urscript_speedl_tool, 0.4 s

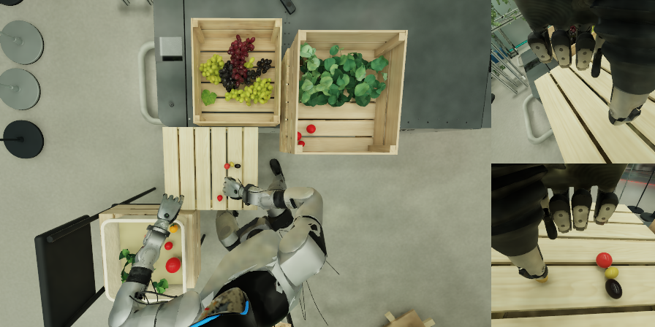R -56 805 -186, -2 96 -27, -99 3 16, 43, tips -18 64 142, -18 125 146, -20 81 88, -31 82 80, -48 89 77. L -276 734 -236, -4 99 -11, 33 12 94, 54, tips 3 59 144, 2 129 144, 11 84 89, 24 88 82, 39 94 78. Camera 987, 0 99 -10, 100 0 0

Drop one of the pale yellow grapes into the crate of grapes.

speedl(in_tool([0.014, 0.009, 0.009, 0.01, 0.00, -0.02]), a=5) # right
rq_move(124) # right
set_thumb([0.000, 0.000, 0.000]) # right
set_index([0.000, 0.000, 0.000]) # right
set_middle([0.000, 0.000, 0.000]) # right
set_ring([0.000, 0.000, 0.000]) # right
set_little([0.000, 0.000, 0.000]) # right
speedl(in_tool([0.000, 0.000, 0.000, 0.00, 0.00, 0.00]), a=5) # left
rq_move(86) # left
set_thumb([0.000, 0.000, 0.000]) # left
set_index([0.000, 0.000, 0.000]) # left
set_middle([0.000, 0.000, 0.000]) # left
set_ring([0.000, 0.000, 0.000]) # left
set_little([0.000, 0.000, 0.000]) # left
